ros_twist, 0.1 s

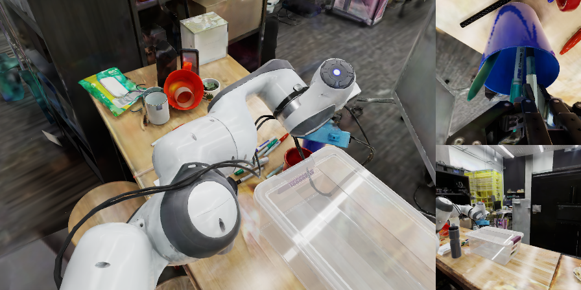R 794 429 107, 40 34 -85, -63 77 1, 11. Camera 159 -11 772, 38 57 -73, 83 -55 0

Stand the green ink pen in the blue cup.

twist: {linear: {x: 0.000, y: 0.000, z: 0.000}, angular: {x: -0.03, y: -0.04, z: 0.00}}
gripper: {position: 0.000}
